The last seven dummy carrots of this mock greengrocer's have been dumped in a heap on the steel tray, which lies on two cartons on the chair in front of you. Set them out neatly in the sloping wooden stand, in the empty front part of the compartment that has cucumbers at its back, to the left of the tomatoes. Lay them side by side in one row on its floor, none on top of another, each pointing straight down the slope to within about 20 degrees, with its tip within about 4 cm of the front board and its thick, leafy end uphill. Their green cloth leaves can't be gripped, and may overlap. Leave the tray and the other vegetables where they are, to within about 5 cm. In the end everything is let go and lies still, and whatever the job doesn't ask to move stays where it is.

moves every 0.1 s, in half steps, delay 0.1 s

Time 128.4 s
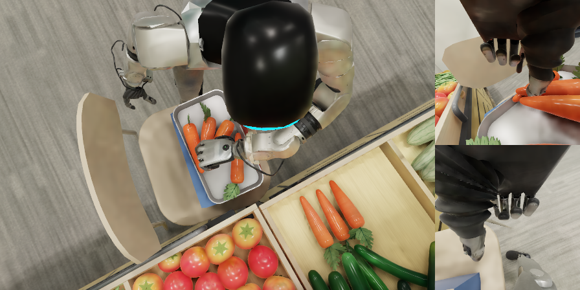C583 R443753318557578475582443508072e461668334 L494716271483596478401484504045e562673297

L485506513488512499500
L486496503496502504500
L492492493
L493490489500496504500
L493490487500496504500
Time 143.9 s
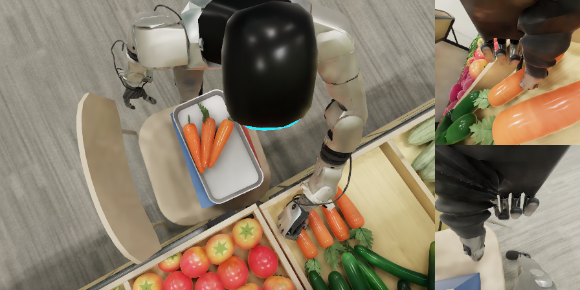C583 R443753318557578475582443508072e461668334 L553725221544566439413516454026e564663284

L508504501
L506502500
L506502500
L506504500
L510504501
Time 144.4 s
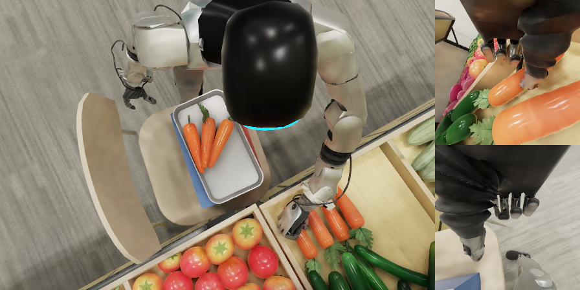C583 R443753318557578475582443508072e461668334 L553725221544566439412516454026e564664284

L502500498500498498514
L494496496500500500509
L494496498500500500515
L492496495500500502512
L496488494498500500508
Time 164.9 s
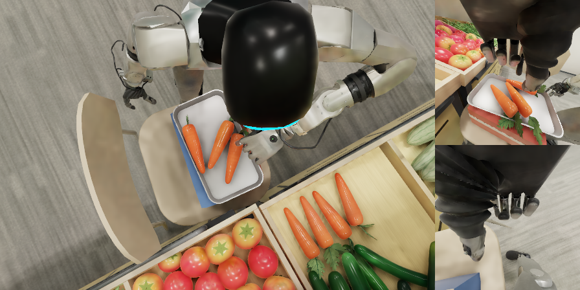C583 R443753318557578475582443508072e461668334 L521701282476593529430504429027e587656310

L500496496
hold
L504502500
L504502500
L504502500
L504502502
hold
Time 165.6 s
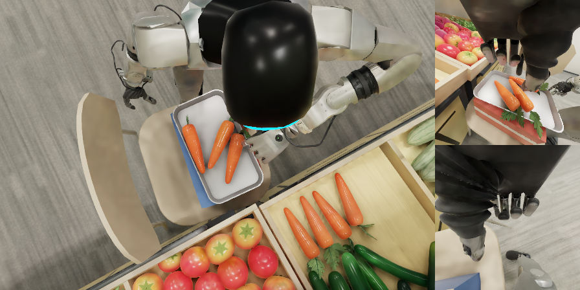C583 R443753318557578475582443508072e461668334 L522701282476593529432506427027e588654311

hold
hold
hold
L494498494494510498524
L491496487490522495524
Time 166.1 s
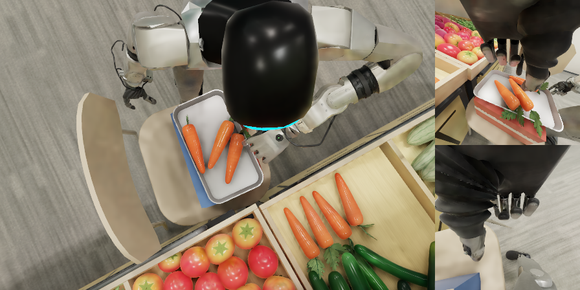C583 R443753318557578475582443508072e461668334 L522701282476593529432506427030e588654311

L486510477483540491513
L482526477481554489500
L478542474479562486500
L482552477479562484500
L484560475479562482500
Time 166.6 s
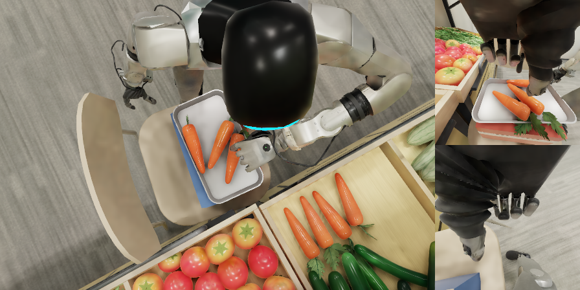C583 R443753318557578475582443508072e461668334 L517703276489597520411499454045e583657300

L484562473477562484500
L484564471477562484500
L486566469477560482500
L487566465477560482500
L489566461475558482500
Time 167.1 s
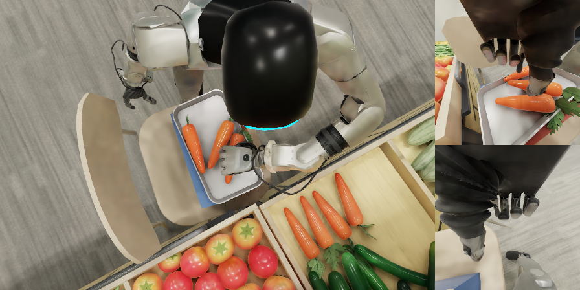C583 R443753318557578475582443508072e461668334 L511714269503600502400503500045e571660286

L494558466481544485500
L498546470485532487500
L504526478493516491500
L505510484494506496500
L505500488
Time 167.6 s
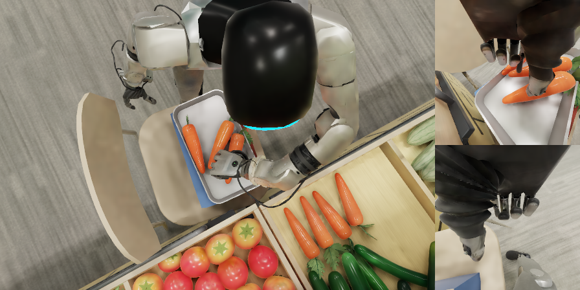C583 R443753318557578475582443508072e461668334 L508724265509599490404512527045e558660278

L497496488
L495496490
L495496490
L497496492
L498496494
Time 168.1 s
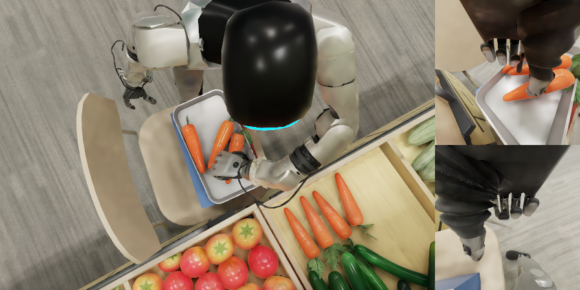C583 R443753318557578475582443508072e461668334 L509724264510599489404512527045e558660278

L500498496
hold
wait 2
L502506500498500504500
L506514502495500510500
L506516502493500508500
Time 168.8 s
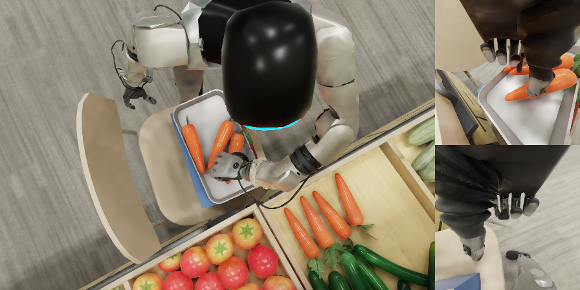C583 R443753318557578475582443508072e461668334 L508724263508599488404511526045e558660278

L508520503494500506500
L504520502496502506500
L506520502
L508522501
L506524502498500500500
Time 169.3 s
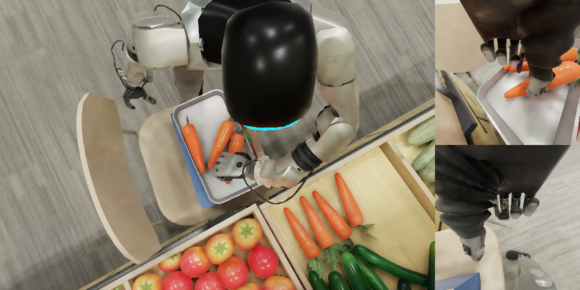C583 R443753318557578475582443508072e461668334 L509727263503599484404507526045e558662279

L506522502
L506522502
L506524500
L506522502
L508524503
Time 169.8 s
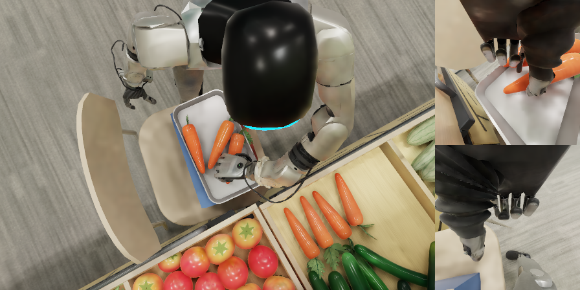C583 R443753318557578475582443508072e461668334 L510731262502599483403507525045e556663280

L506524504
L510524501
L508520503
L508518505
L508514505500502498465
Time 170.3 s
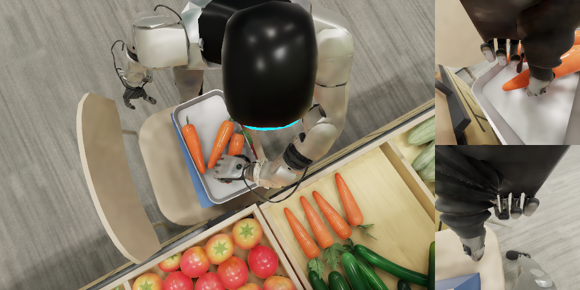C583 R443753318557578475582443508072e461668334 L509734262502599484403506525045e552664280

L508510505500502498465
L506508506500504498482e496496496
L505508508
L505508508
L503506508
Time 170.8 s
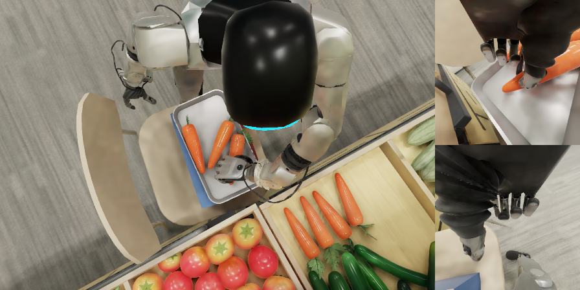C583 R443753318557578475582443508072e461668334 L510735261502598482404506526016e550664280

L504504506
L504504506
L504504506
L502502506
L502502504
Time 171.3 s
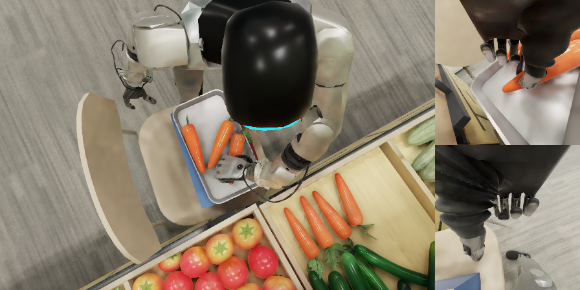C583 R443753318557578475582443508072e461668334 L510735261502598482404506526016e550664280

L502502504
L504502504
L504502504
L502502504
L502500500502500500517
L500498498500500502517
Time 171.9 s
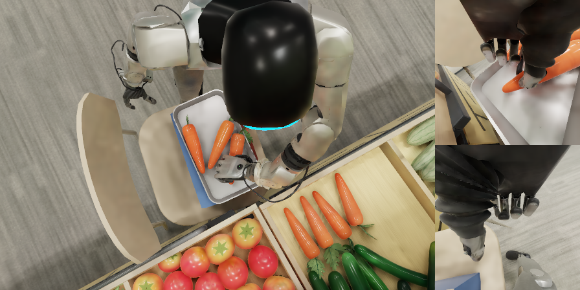C583 R443753318557578475582443508072e461668334 L510735262502598482404506526017e550664280

L502502498500498502509
L495500490496498504500
L493500487494498504500
L497502488494498504500
L493498487494500504483
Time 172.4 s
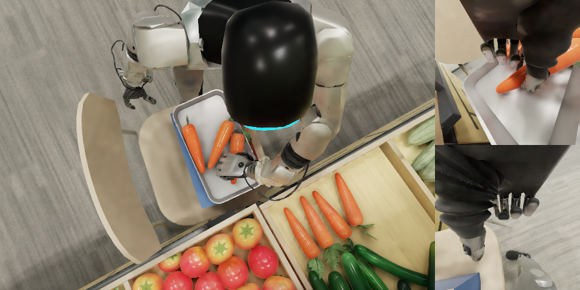C583 R443753318557578475582443508072e461668334 L511737264503599486404507526026e550665280

L497496484494500504483
L495494484494500504491
L493494483494500504495
L495494484494500504495
L497494486494500502495
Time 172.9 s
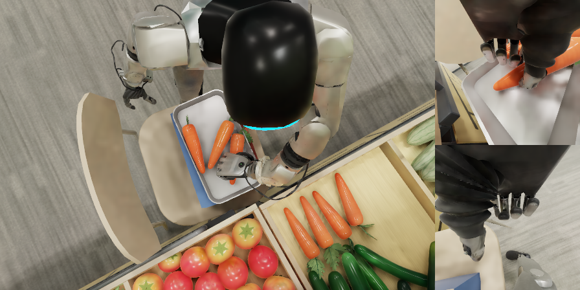C583 R443753318557578475582443508072e461668334 L511738264503599485403506525018e549665281

L495494490496500502505
L494496496
hold
hold
hold
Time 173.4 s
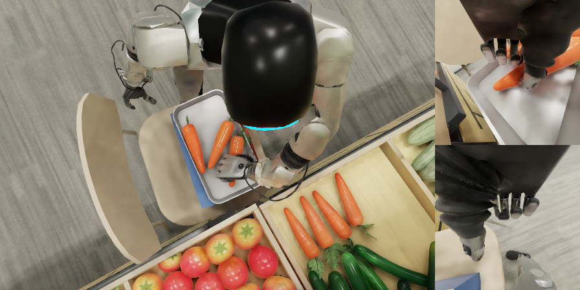C583 R443753318557578475582443508072e461668334 L511737262502599483403506525018e550665281

hold
L500482500500500500490
L500464500
L506442502499490512490
L510430505500476524490
L518428503497458538490
L516430501497448548490
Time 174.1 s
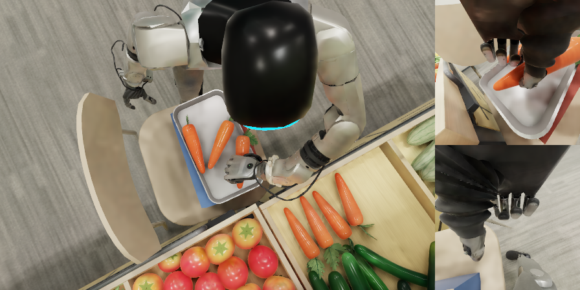C583 R443753318557578475582443508072e461668334 L516729262500598482401503516018e563662282

L519436493492438550490
L523438484490434549490
L528444480489432545490
L534448478489430543490
L540452479491428539490
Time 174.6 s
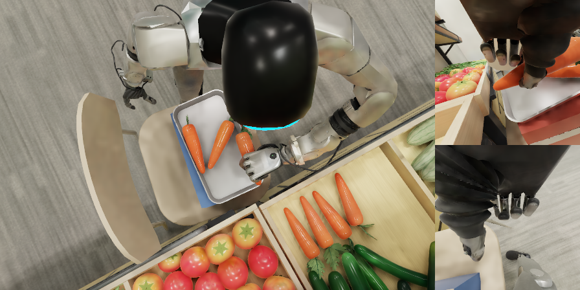C583 R443753318557578475582443508072e461668334 L523719263480594473408472472018e579661297

L544454477493426536490
L548458477494426534490
L549464482496426532490
L553468484498424530490
L553470486500424530490
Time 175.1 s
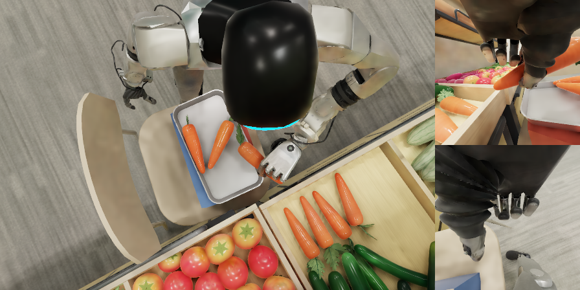C583 R443753318557578475582443508072e461668334 L533712260476587458445452432018e582663312

L555472488502424528490
L555476490504426526490
L557478492506426527490
L557482494508428529490
L558484496510428529490
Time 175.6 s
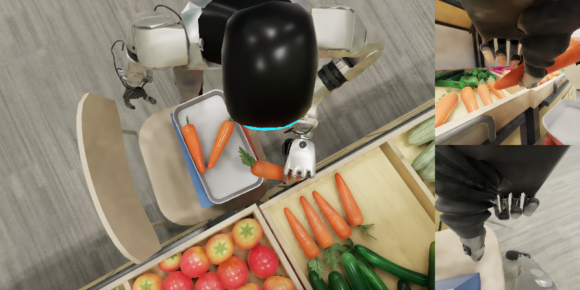C583 R443753318557578475582443508072e461668334 L544708257485584449501448415017e577668322

L558486496512428529490
L560488498514430529490
L562490501516430531490
L564492503518432533490
L562492501517432535490
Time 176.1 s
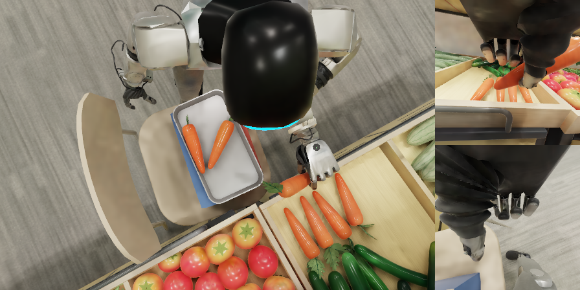C583 R443753318557578475582443508072e461668334 L556705255493586450556462426017e568673325

L564494501515436537490
L566498503517436541490e466516473
L570502505517438543490
L572500501515438543490
L578502502513442545490
